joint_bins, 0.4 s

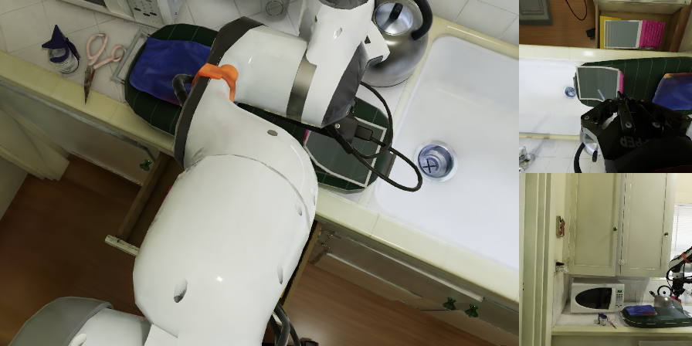R joints -7 3 -7 -124 -1 127 0, 525 -138 202, -1 -2 -100, 26 97 -2, 4. Camera 171 -82 997, 28 3 -96, 12 -99 0

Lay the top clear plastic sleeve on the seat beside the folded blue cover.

135 140 134 127 130 142 140 0
